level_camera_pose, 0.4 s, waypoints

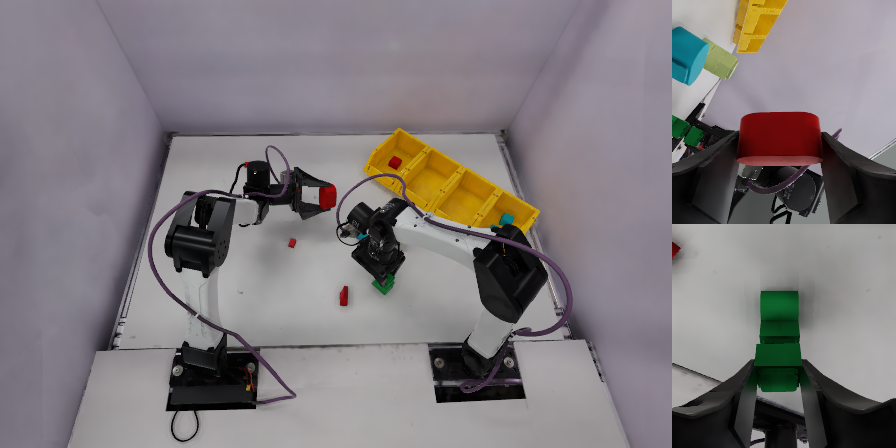R 134 866 366, -3 100 3, 70 0 72, 31. L -18 802 567, 96 19 23, 3 -83 56, 63. Camera 931, 1 86 51, 100 -1 0
R533717341497600503570500572031 L496701392596519523503417556063

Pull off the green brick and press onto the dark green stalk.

R535719341500600499570500571000 L496701392596519523503417556022
